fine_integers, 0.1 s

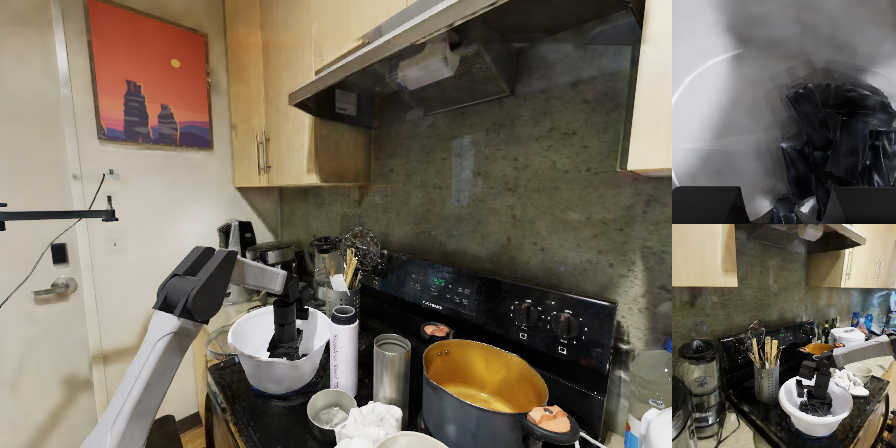R 391 99 36, 7 7 -100, 61 -80 -1, 15. Camera 11 -435 517, 73 67 -12, 67 -74 0
39066,9946,3566,-29350,-9895,-1396,1534

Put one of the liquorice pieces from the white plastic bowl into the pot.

39267,9933,4864,-29349,-9896,-1461,0
